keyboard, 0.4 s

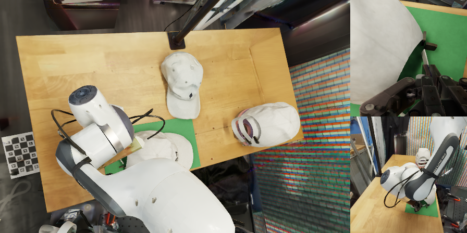R 127 858 -29, 37 82 -45, -88 15 -45, 3. Camera 886, 37 92 13, 93 -38 0

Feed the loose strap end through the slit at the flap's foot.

> x3
